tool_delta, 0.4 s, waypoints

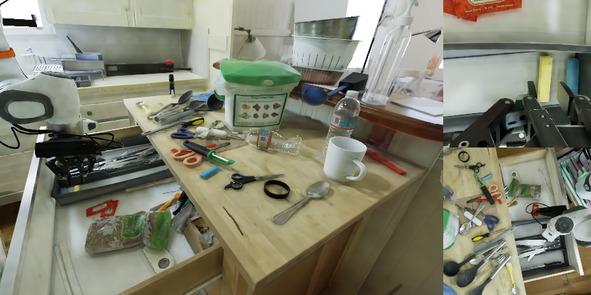R -465 463 587, -9 100 -5, -90 -10 -42, 31. Camera 330, 2 47 88, 100 -4 0

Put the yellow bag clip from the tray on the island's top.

R497505537500500500501
